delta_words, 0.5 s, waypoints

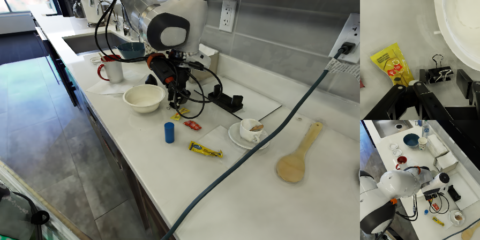R -24 372 555, -17 98 9, -49 -16 86, 43. Camera 393, 0 64 77, 100 0 0

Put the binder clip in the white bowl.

R right 4 away 3 tipaway 0 open 1
